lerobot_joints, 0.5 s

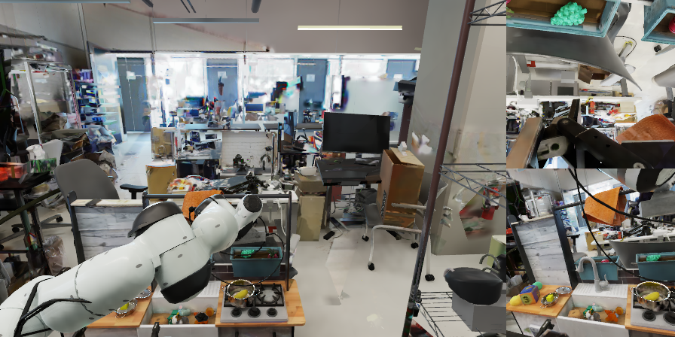R joints -83 61 63 -94 -17 157 -53, 712 -378 483, 72 22 -66, -27 96 2, 88. Camera -423 -478 1099, 96 2 -28, 3 -100 0
{"j1.pos": -83.5, "j2.pos": 61.4, "j3.pos": 63.2, "j4.pos": -93.8, "j5.pos": -16.9, "j6.pos": 157.2, "j7.pos": -53.4, "grip.pos": 99}

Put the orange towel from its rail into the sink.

{"j1.pos": -85.6, "j2.pos": 69.8, "j3.pos": 75.8, "j4.pos": -81.6, "j5.pos": -12.1, "j6.pos": 126.8, "j7.pos": -68.0, "grip.pos": 100}
